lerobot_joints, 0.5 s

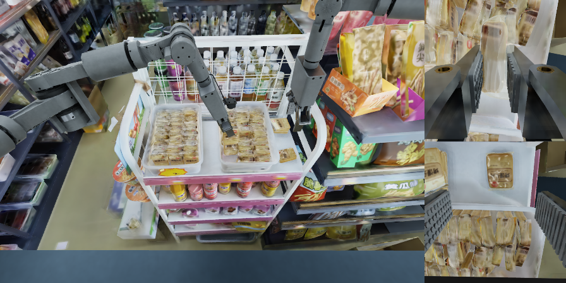R joints -3 56 11 -81 92 88 148, 512 -266 195, 0 -10 -100, -100 -4 0, 67. L joints 5 94 -33 -68 -78 78 -1, 495 -59 170, 1 -37 -93, -98 -18 6, 17. Torso joints 372. Base. Head 0 52. Camera 56 -6 666, 62 0 -79, 0 -100 0
{"right_j1.pos": -3.2, "right_j2.pos": 56.2, "right_j3.pos": 11.5, "right_j4.pos": -80.6, "right_j5.pos": 92.3, "right_j6.pos": 87.6, "right_j7.pos": 148.0, "right_grip.pos": 84, "left_j1.pos": 5.2, "left_j2.pos": 93.7, "left_j3.pos": -33.1, "left_j4.pos": -68.5, "left_j5.pos": -77.5, "left_j6.pos": 78.3, "left_j7.pos": -1.4, "left_grip.pos": 20, "t1.pos": 372.1, "forward.pos": 0.0, "left.pos": 0.0, "turn_left.pos": 0.0, "pan.pos": 0.0, "tilt.pos": 51.7}

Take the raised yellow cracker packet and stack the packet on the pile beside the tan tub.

{"right_j1.pos": -2.2, "right_j2.pos": 50.7, "right_j3.pos": 17.1, "right_j4.pos": -81.7, "right_j5.pos": 99.5, "right_j6.pos": 85.1, "right_j7.pos": 143.8, "right_grip.pos": 86, "left_j1.pos": 12.6, "left_j2.pos": 88.4, "left_j3.pos": -39.4, "left_j4.pos": -79.7, "left_j5.pos": -71.4, "left_j6.pos": 73.5, "left_j7.pos": -33.1, "left_grip.pos": 18, "t1.pos": 372.1, "forward.pos": 0.0, "left.pos": 0.0, "turn_left.pos": 0.0, "pan.pos": 0.0, "tilt.pos": 51.6}
